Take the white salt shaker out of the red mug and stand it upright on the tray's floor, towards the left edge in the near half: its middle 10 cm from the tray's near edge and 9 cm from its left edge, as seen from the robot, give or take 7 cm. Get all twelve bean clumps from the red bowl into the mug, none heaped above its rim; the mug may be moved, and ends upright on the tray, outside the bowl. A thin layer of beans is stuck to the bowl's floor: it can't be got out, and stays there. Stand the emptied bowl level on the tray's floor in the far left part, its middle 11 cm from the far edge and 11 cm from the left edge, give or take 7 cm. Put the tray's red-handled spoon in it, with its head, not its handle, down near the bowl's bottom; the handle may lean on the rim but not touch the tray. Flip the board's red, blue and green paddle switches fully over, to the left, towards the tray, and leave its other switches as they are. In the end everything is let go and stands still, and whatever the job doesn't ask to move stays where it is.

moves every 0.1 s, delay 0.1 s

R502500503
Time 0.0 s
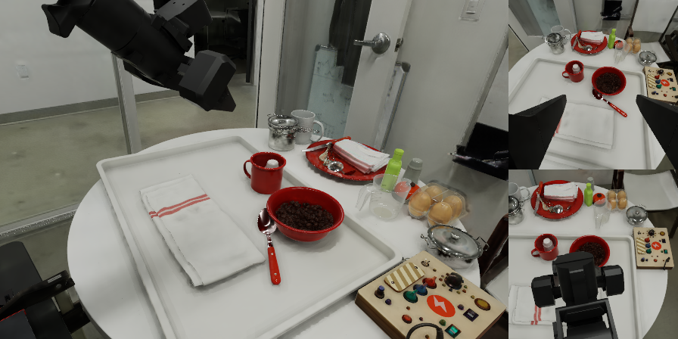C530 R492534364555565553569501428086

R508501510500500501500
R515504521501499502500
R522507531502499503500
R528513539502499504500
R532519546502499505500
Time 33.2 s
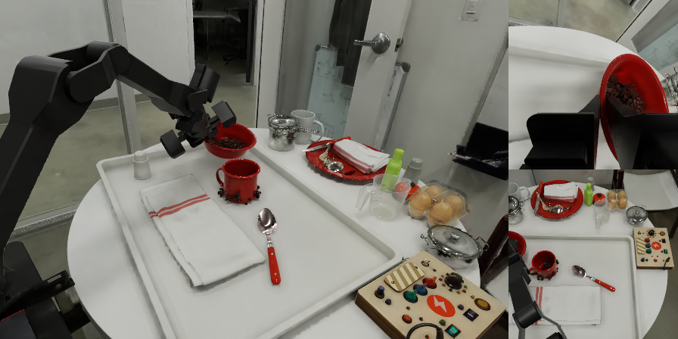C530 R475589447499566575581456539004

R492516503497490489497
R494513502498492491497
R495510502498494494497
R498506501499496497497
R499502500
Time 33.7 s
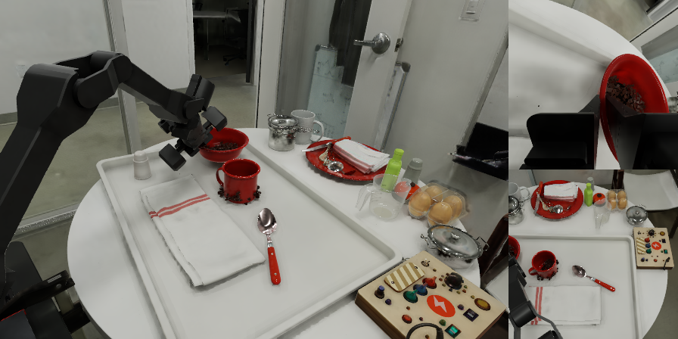C530 R471596449498569572566447553004

hold
hold
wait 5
R501506501
R501512501
R500515501
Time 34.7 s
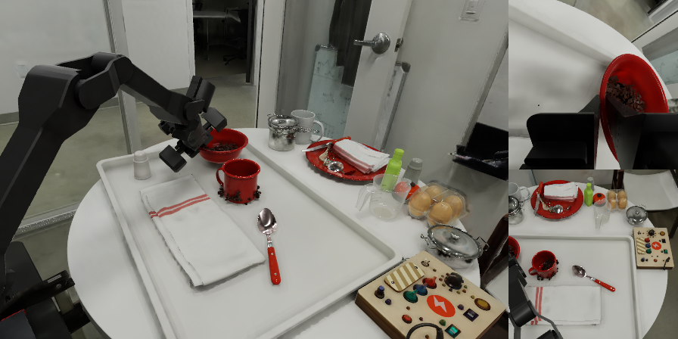C530 R471597449497569572566447554004

R499511500
R500505500
R499504500
R499504500499500500525
R499504499499500500525
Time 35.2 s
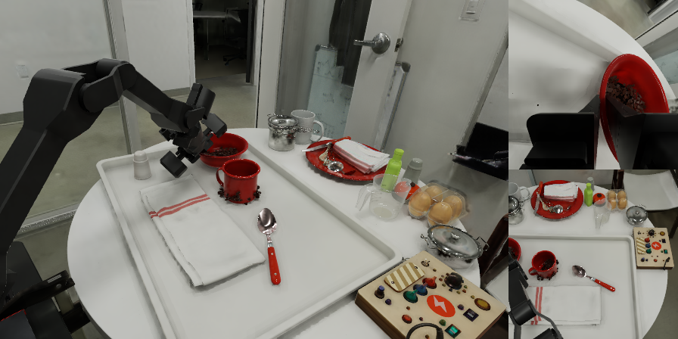C530 R472600449498569572565446553006

R500503499499500500520
R500503499
R500487490
R500475480
R502462473501506503519
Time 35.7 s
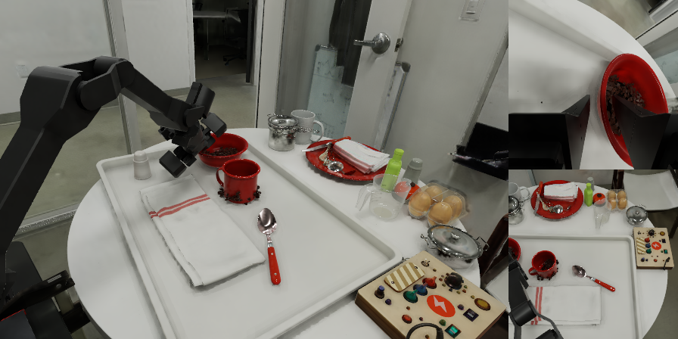C530 R472598446498570572565447554027

R502456472503512507519
R502456471502515509507
R502456471502515509500
R503455471502514508500
R503456471503514509500
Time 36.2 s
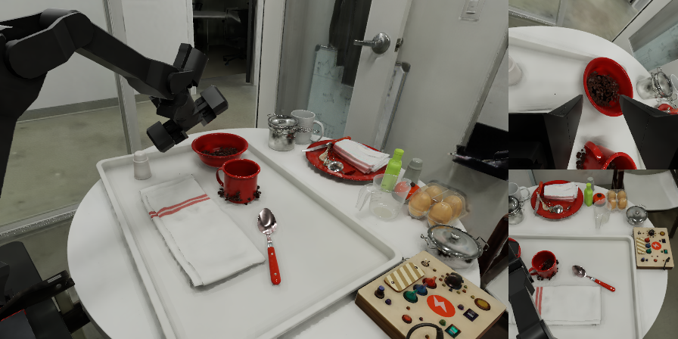C530 R473575433506567574580452537045

R502473483502509506500
R500493494500503502500
R500502500
hold
hold
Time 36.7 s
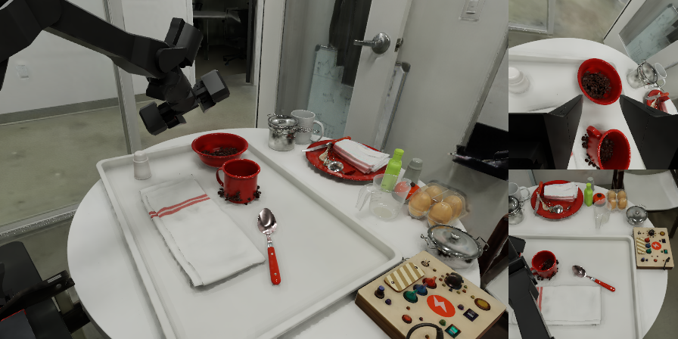C530 R474565428510565575586456527045

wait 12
R506504497500502501500
R524513486500508504500
R545525472501515508500
R562535456502521512500
R569541441503525514500
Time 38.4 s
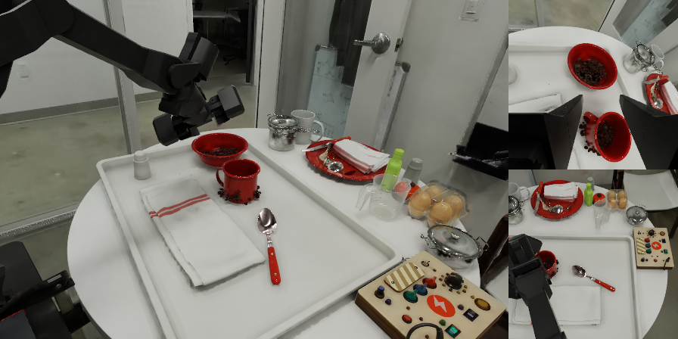C530 R486572420516566574592463514045

R568546428504528516500
R561546418505530516500
R550542415506529515500
R537538418507527514500
R524530428507524511500
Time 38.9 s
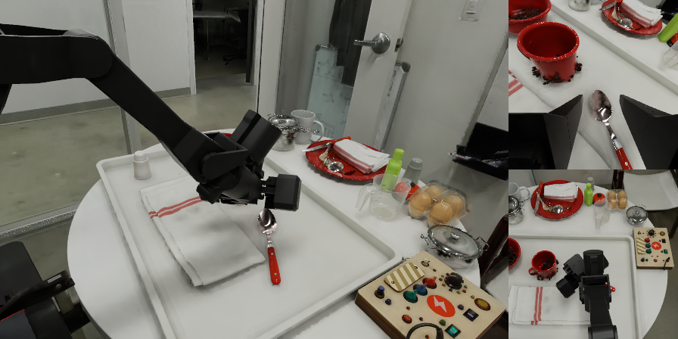C530 R515593381534567566593488464045

R513522444505519509500
R506513466504511505500
R502504487502504502500
R500500498
hold
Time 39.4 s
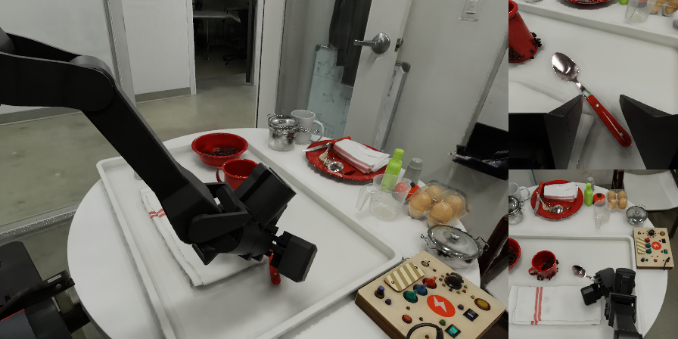C530 R520600362542566562582501443045

hold
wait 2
R502505500499500501506
R503511500497499502506
R504513501497499502500
R504514500497500502500
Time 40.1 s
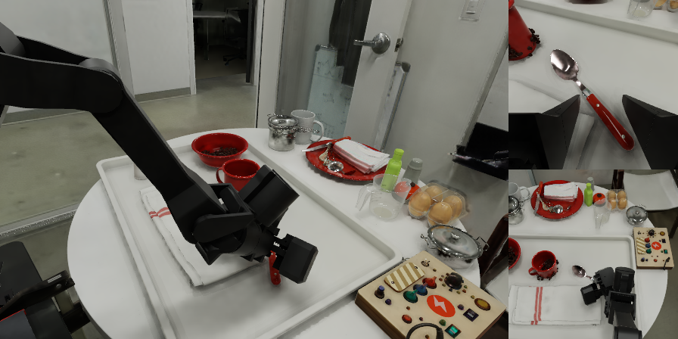C530 R521603362541568561583501444052

R503513500
R502514500
R500509501
R500505500
R504503499500500500466
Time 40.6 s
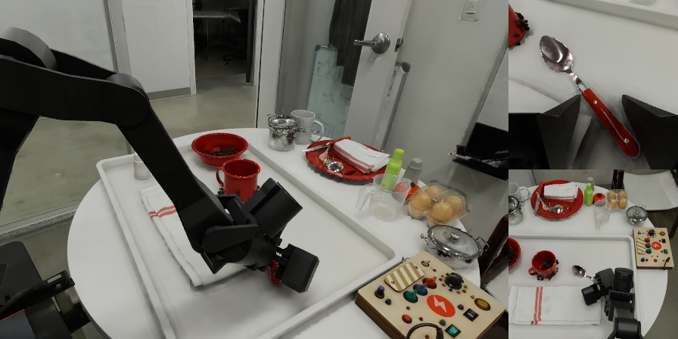C530 R522608362540570559583501444051

R509501499500500500466
R507500499500500500464
R502502499499500500485
R499502500500499500490
R499501500500499500490
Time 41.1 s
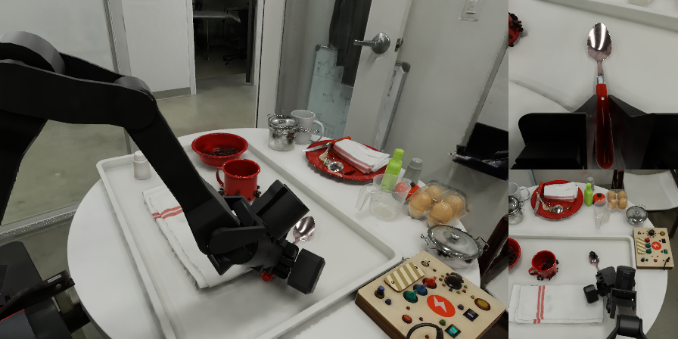C530 R524609362540570559583500444011

R499501500500500501490
hold
hold
hold
R496484506
R492467512
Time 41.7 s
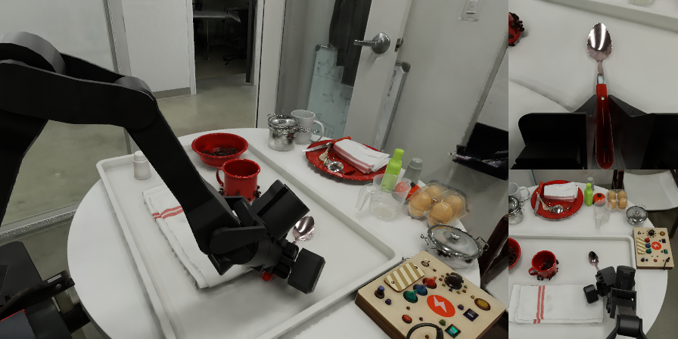C530 R524608362540570560583500444011

R490457516
R491456517
R491457516
R491456516
R495473509
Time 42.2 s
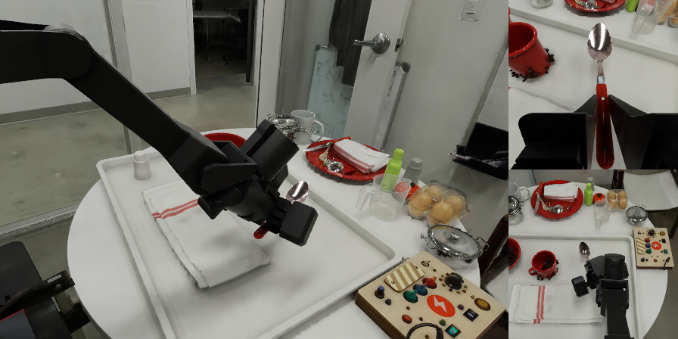C530 R519589370539570559583500444011

R498491503
hold
R501498500
hold
R501498501
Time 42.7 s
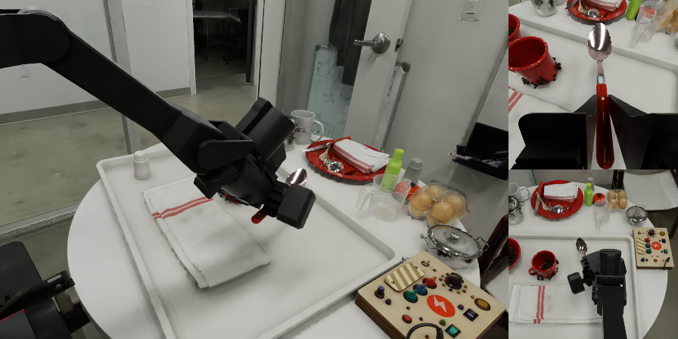C530 R519584372540570559583500444011

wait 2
R500499502
R501499509500499501490
R501497520499498502490
R499497530498497503490
R497496539497497504490
R493496546497497504490
R489495553496496504490
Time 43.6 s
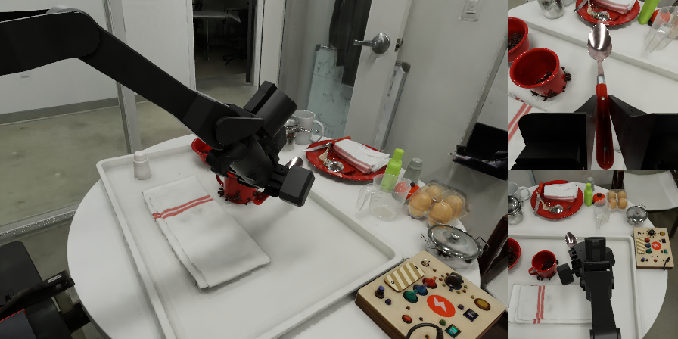C530 R518583386534573559585502448011

R484497556495495504490
R478497559495495504490
R471498559495495504490
R466498557495495503490
R462499553494495502490
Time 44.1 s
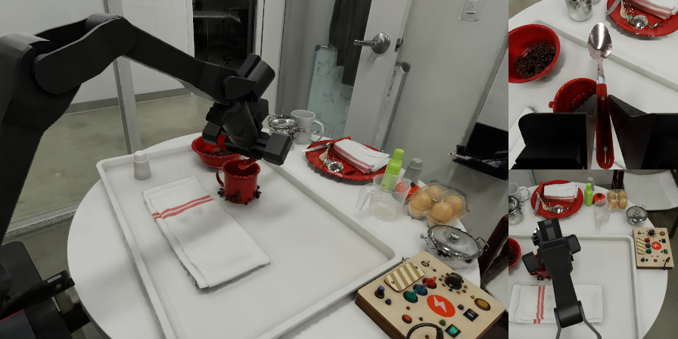C530 R508582414525580555589503455011

R459501549494495502490
R458502543495496502490
R459502536496496501490
R463503529496497500490
R469502521497497500490
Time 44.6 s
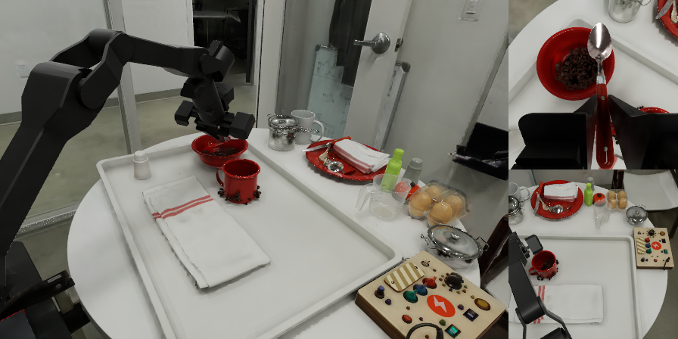C530 R489582435518585549592502462011

R475502515497498500490
R486501508
R495500503
hold
hold
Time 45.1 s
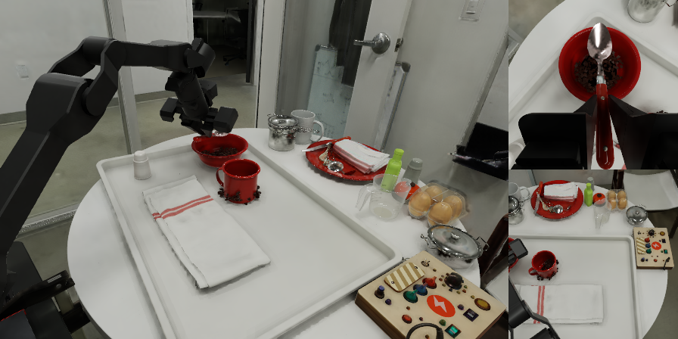C530 R479583442518587547594500465011

hold
hold
R500507500
R502513501499500501490
R502512500
R501511501498500501490
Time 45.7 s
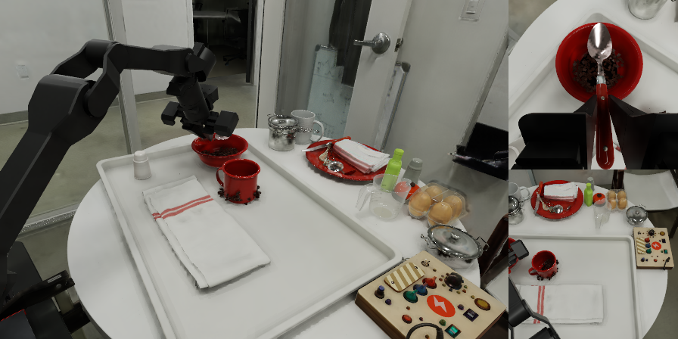C530 R479586442517587546593500465011

R501513501
R500511501498500501490
R500512500
R501512501498500501490
R501511501
